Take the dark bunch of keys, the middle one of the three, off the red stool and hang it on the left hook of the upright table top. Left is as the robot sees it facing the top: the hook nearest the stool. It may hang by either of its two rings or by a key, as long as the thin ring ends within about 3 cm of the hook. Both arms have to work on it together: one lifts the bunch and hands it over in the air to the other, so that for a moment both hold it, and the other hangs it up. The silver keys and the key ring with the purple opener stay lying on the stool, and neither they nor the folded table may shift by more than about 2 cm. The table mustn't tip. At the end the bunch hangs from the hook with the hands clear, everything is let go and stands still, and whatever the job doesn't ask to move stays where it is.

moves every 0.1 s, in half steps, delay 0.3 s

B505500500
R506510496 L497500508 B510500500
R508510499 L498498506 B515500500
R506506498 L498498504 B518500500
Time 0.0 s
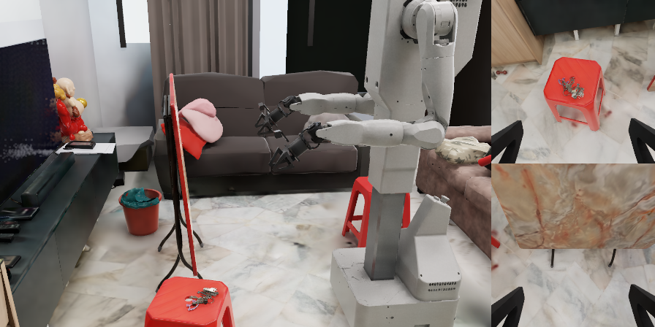C520 R513648781422563502491485598089e663616785 L522644634421560485493516599089e672616655 E500553

R504504498 B519500500
B520500500
B520500500
B520500500
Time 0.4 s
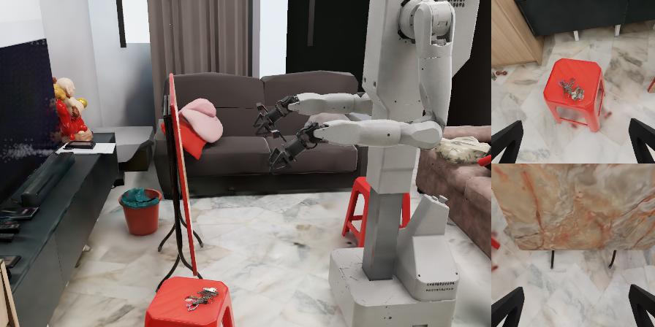C520 R510648781422563502491485598089e661616785 L519644634421560485493516599089e670616655 E500553

B520500500
B520500500
B520500500
B520500500
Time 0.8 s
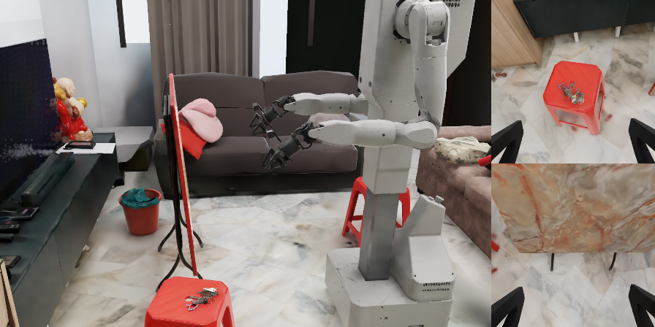C520 R505648780422563502491485598089e656616785 L514644633421560485493516599089e665616654 E500553

B519500500
B519500500
B519500500
B520500500
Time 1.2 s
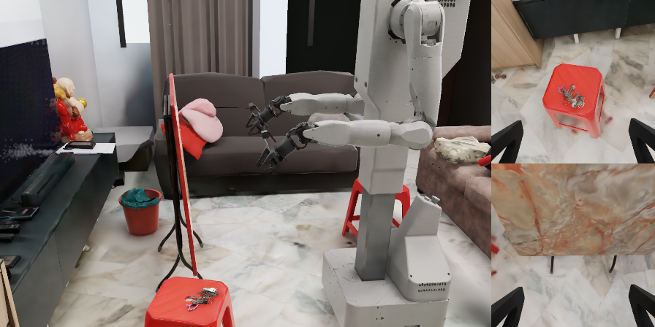C520 R500648780422563502491485598089e651616784 L509644633421560485493516599089e660616654 E500553

B520500500
B520500500
B520500500
B520500500
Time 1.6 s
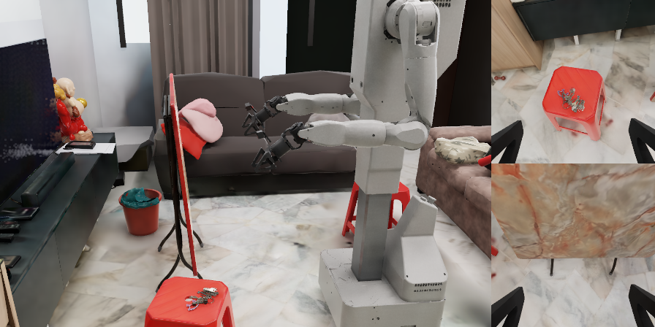C520 R495648780422563502491485598089e646616784 L504644633421560485493516599089e655616653 E500553

B520500500
B520500500
B520500500
B519500500
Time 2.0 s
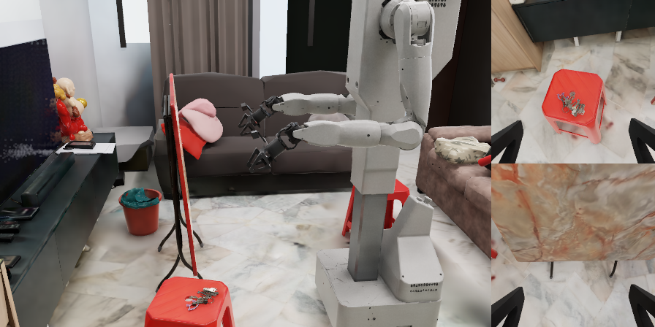C520 R491648779422563502491485598089e641616783 L500644632421560485493516599089e650616653 E500553

B519500500
B519500500
B520500500
B520500500
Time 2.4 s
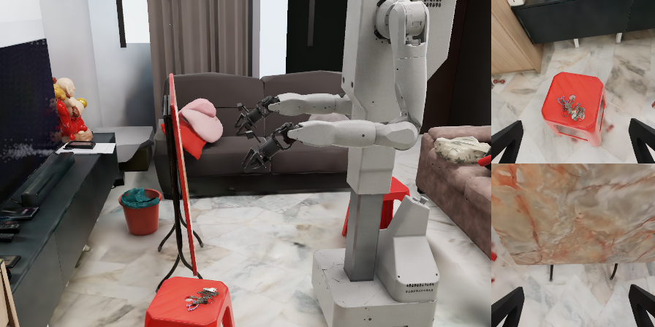C520 R486648779422563502491485598089e637616783 L495644632421560485493516599089e646616653 E500553

B520500500
B520500500
B520500500
B520500500
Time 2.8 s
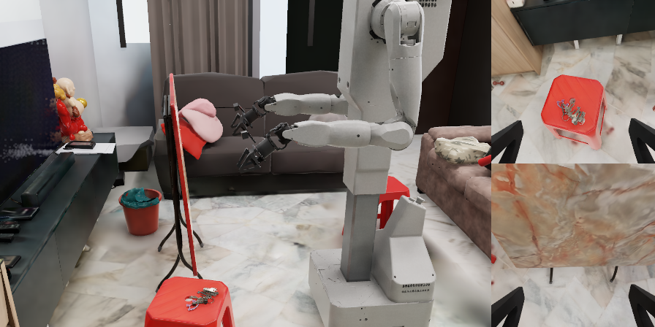C520 R480648778422563502491485598089e631616783 L489644631421560485493516599089e640616652 E500553

B520500500
B520500500
B519500500
B519500500
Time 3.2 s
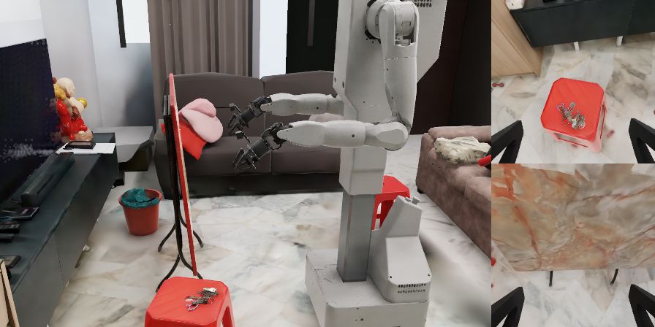C520 R476648778422563502491485598089e627616782 L485644631421560485493516599089e636616652 E500553

B519500500
B520500500
B520500500
B520500500
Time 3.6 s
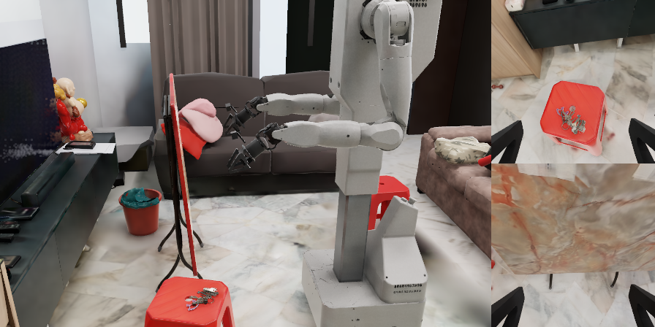C520 R471648778422563502491485598089e622616782 L480644631421560485493516599089e631616652 E500553

B520500500
B520500500
B520500500
B520500501
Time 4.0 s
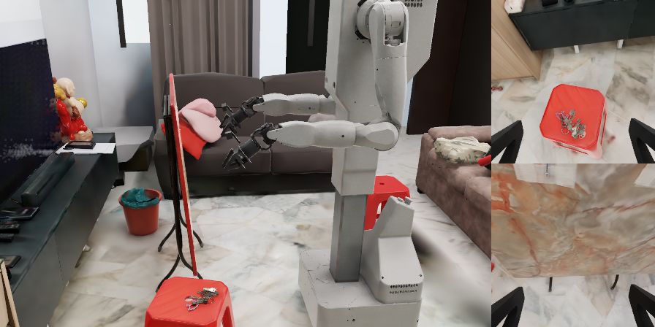C520 R466648777422563502491485598089e617616782 L476644630421560485493516599089e626616651 E500553

B520500500
B520500500
B520500500
B519500500
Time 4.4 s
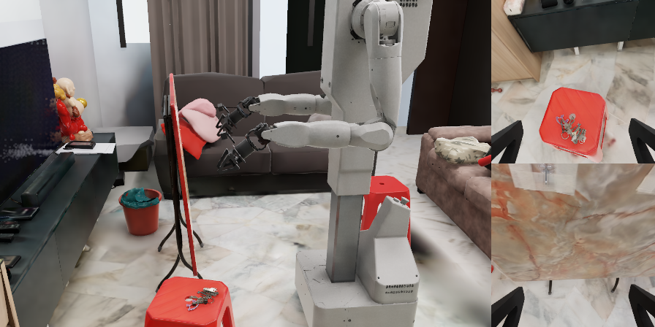C520 R462648777422563502491485598089e613616781 L471644630421560485493516599089e622616651 E500553

B519500500
B519500500
B520500500
B520500500
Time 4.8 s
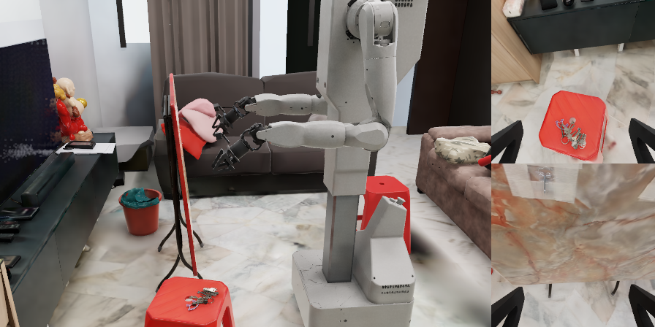C520 R456648777422563502491485598089e607616781 L465644629421560485493516599089e616616650 E500553

B515500500
B510500500
B505500500
hold
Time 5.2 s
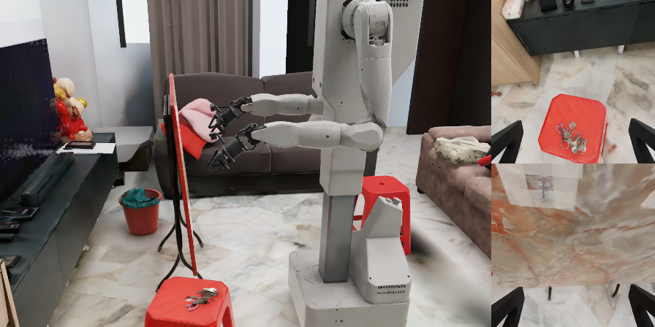C520 R451648776422563502491485598089e603616780 L461644629421560485493516599089e612616650 E500553

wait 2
R503506486498496502500 L498524498498504494500
R508514473496494506500 L494548494499506490500
R515524459496490506491 L491566493499510486494
R522534454494490504491 L491572483497510484494
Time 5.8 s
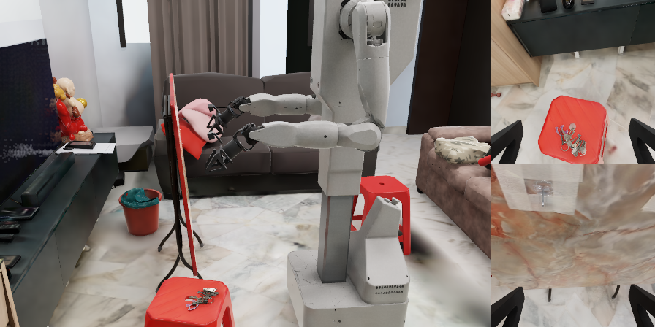C520 R450648776422562502491485598089e602616780 L460644629421560485494516599089e610615649 E500553

R522532454494490506500 L489570481495510486500
R514520471496494504500 L491546487497506490500
R515522469496492504495 L491546491499508490496
R515522461494490506495 L491558491499510488495
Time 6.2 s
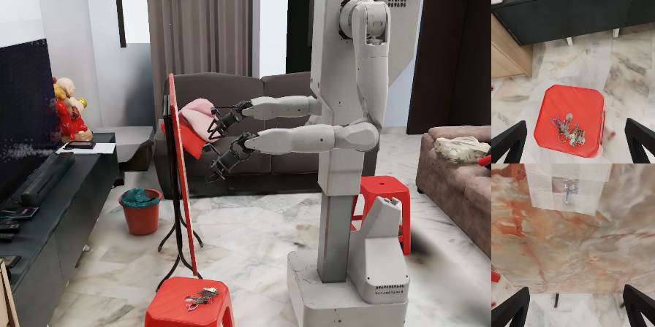C520 R452651768419558495485488598080e605616780 L459658629427568490501516599083e606615645 E500553

R518526455493490507500 L487572487495510484500
R517524467496494504500 L491548483495506490500
R517524469496494502494 L489544487497508490500
R515522461496490506494 L487556489499510488500
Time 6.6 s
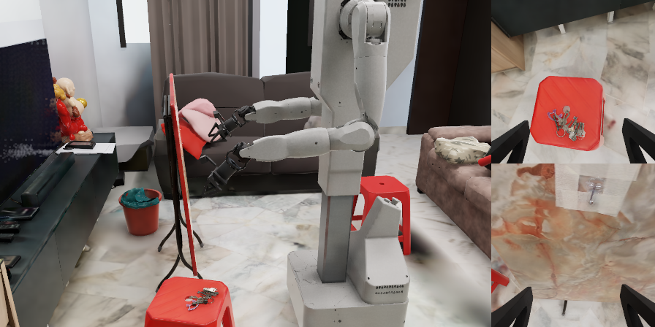C520 R454654761417554488480490597075e607616779 L457669628433574494509516598078e601614641 E500553

R516524455495488508500 L489572485497510484500
R517524467496492504500 L489544483497506490500
R516524471496494502494 L489544487497506490492
R515522465496492506494 L487556489497510488492
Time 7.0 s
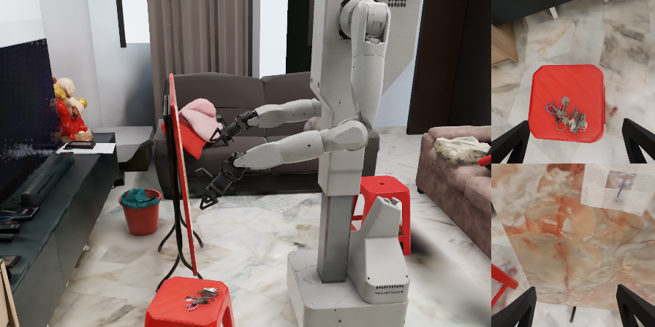C520 R457658754416550482475492596069e609616778 L456682627439579497516516597078e594612638 E500553

R516524455493490507500 L487570487497512484500
R517522465496492504500 L487542485499506490500
R517522467496492502495 L485540483497506492495
R515522461496492506495 L485556489497510490495
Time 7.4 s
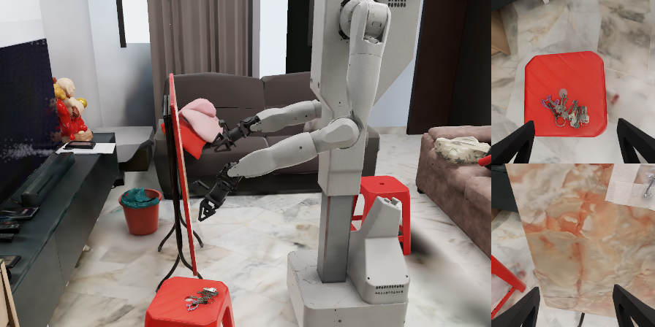C520 R459662747415546475469494595062e611616778 L455694625447585499524516596069e586610636 E500553

R516524457493490507500 L489574487497510484500
R513520467496492504500 L487542487499504490500
R513520467496492504494 L480532496499506492500
R508512481498496504494 L481522507500506494500
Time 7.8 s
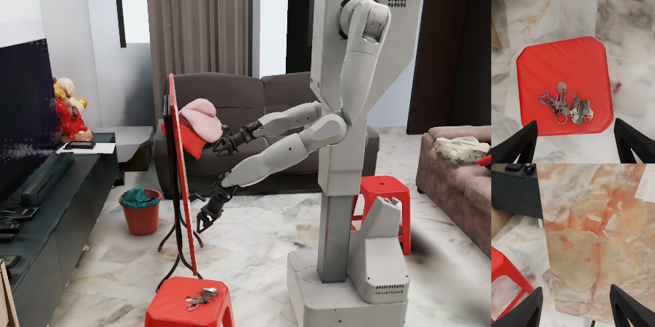C520 R462666740415542469464496593057e612616777 L454706621454589500531515594065e574606636 E500553

R508514473496494504500 L490532503499504492500
R508510481 L486524503500506494500
R511516469496494504500 L490540501499506492500
R506510478 L482524503501506492500
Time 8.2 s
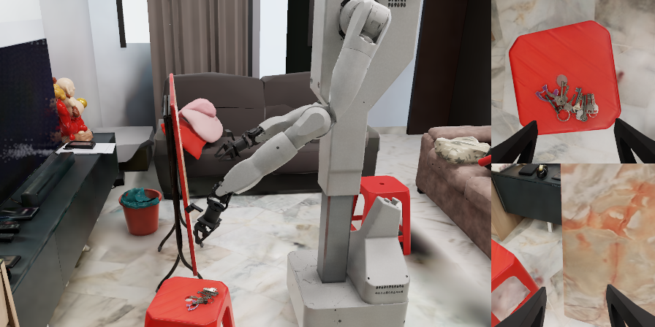C520 R464669734415539464460497591051e612616776 L453714619460592501534514593065e560600639 E500553

R503510486 L482518505500504496500
R508518475498494504495 L492530503498506494492
R512520479498494502495 L500544496499506492492
R516530471498492504500 L510558495497506488500
